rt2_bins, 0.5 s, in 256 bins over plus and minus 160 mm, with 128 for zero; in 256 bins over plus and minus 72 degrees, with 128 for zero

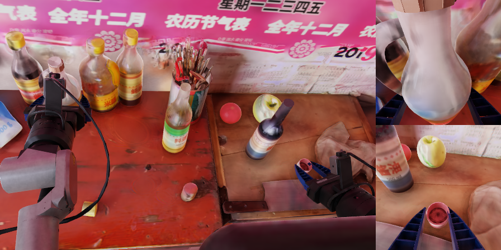R 371 -270 24, 83 22 -50, 26 -97 0, 37. L 548 358 87, 91 -2 -42, -2 -100 0, 82. Camera 9 218 825, 52 -19 -83, -10 -98 16

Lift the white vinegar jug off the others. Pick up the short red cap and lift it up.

0 128 128 128 128 128 128 255 128 128 128 128 128 128 152
